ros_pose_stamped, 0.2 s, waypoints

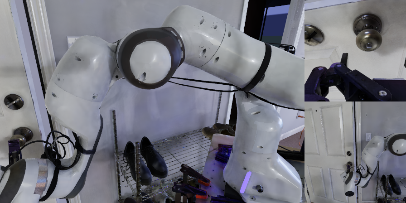R 749 250 97, 88 -46 9, 15 10 -98, 87. Camera 86 527 471, 39 -86 -34, -91 -41 0
pose: {position: {x: 0.7490, y: 0.2505, z: 0.0966}, orientation: {x: -0.303, y: 0.603, z: -0.598, w: 0.433}}
gripper: {position: 0.0869}

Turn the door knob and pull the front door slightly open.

pose: {position: {x: 0.7256, y: 0.2486, z: 0.0986}, orientation: {x: -0.288, y: 0.612, z: -0.596, w: 0.433}}
gripper: {position: 0.0876}
